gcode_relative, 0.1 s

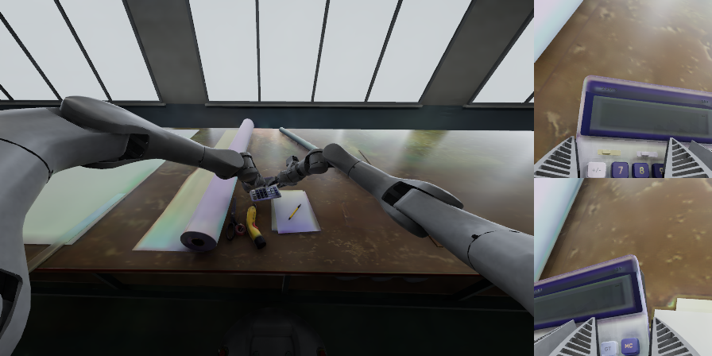R 726 -8 96, 48 47 -75, 21 -88 -42, 49. L 702 89 98, 60 -5 -80, 25 -94 25, 83. Base. Camera 53 27 639, 81 0 -59, 0 -100 0

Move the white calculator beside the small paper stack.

T1 G91 G1 X2.2 Y3.2 Z-0.7 A-0.3 B0.0 C-0.9 S48.1
T2 G91 G1 X4.1 Y3.6 Z-1.4 A0.0 B0.0 C-1.1 S82.4
